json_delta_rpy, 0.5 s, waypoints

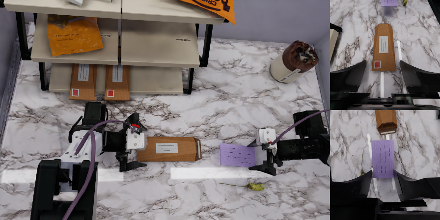R 298 -189 62, 6 74 -67, 99 -10 -3, 67. L 331 146 33, 0 -94 -34, -100 1 -2, 104. Camera 144 210 858, 35 -15 -92, -3 -99 15

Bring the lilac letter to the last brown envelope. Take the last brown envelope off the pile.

{"right": {"position": {"x": 0.0, "y": 0.1, "z": 0.1}, "grip": 0.54}, "left": {"position": {"x": -2.3, "y": 1.3, "z": -16.1}, "rotation": {"roll": 0.1, "pitch": 1.3, "yaw": 0.9}}}
